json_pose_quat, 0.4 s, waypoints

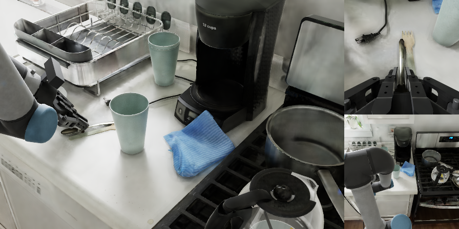R 440 255 28, 58 -23 -78, -36 -93 1, 13. Camera 68 -519 684, 52 60 -61, 75 -66 0
{"arm": {"position": [0.440, 0.255, 0.028], "rotation": [0.066, 0.927, -0.172, 0.327], "gripper": 0.013}}

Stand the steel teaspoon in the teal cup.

{"arm": {"position": [0.444, 0.253, 0.025], "rotation": [0.064, 0.926, -0.173, 0.328]}}
